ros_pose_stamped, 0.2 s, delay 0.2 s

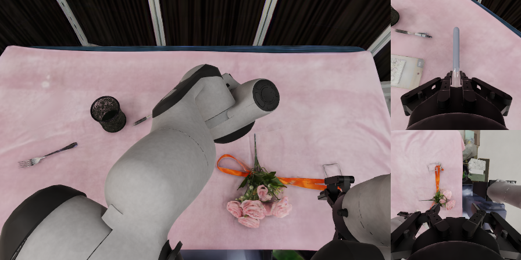R 324 -244 304, -2 -2 -100, -100 -3 2, 85. L 661 -37 42, 29 28 -92, 72 -69 1, 19. Camera 283 -10 846, 36 4 -93, 7 -100 -2
right_pose: {position: {x: 0.3245, y: -0.2444, z: 0.3041}, orientation: {x: 0.717, y: -0.696, z: 0.000, w: 0.012}}
right_gripper: {position: 0.0849}
left_pose: {position: {x: 0.6613, y: -0.0373, z: 0.0420}, orientation: {x: -0.900, y: -0.384, z: -0.191, w: 0.074}}
left_gripper: {position: 0.0185}

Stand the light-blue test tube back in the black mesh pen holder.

left_pose: {position: {x: 0.6397, y: 0.0262, z: 0.1484}, orientation: {x: -0.914, y: -0.385, z: -0.119, w: 0.052}}
left_gripper: {position: 0.0000}
